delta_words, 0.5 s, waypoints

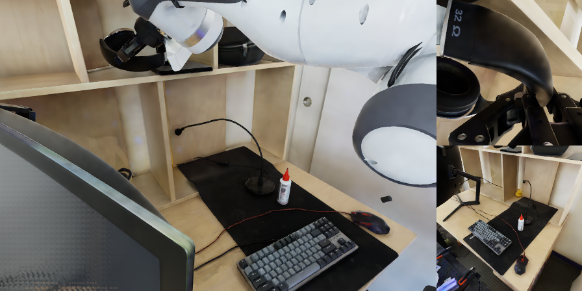R -261 80 679, -77 52 37, -24 30 -92, 17. Camera 620, 0 45 89, 100 0 0

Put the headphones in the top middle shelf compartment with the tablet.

R left 11 down 21 away 11 tipnear 4 cw 1 close 17
